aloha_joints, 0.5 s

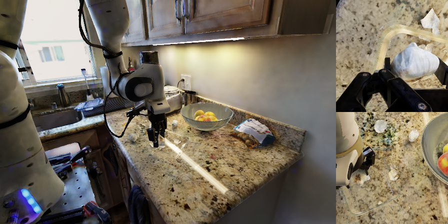R joints 13 23 -2 -145 8 170 62, 439 75 60, 0 -1 -100, 85 53 0, 63. Camera 123 -492 464, 51 77 -37, 82 -57 -5
[0.230, 0.403, -0.032, -2.539, 0.136, 2.973, 1.075, 0.72]

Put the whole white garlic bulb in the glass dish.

[0.204, 0.510, -0.001, -2.475, 0.151, 3.018, 1.071, 0.25]
